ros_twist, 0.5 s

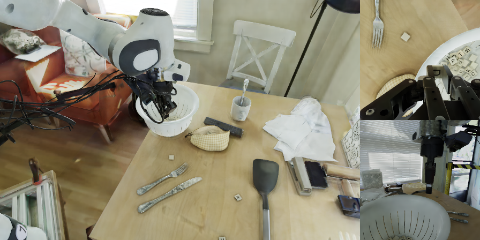R 540 151 199, 2 5 -100, -10 99 4, 17. Camera 328 -348 688, 35 63 -70, 87 -50 -2

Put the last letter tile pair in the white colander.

twist: {linear: {x: 0.029, y: 0.100, z: -0.076}, angular: {x: 0.00, y: 0.00, z: 0.00}}
gripper: {position: 0.000}
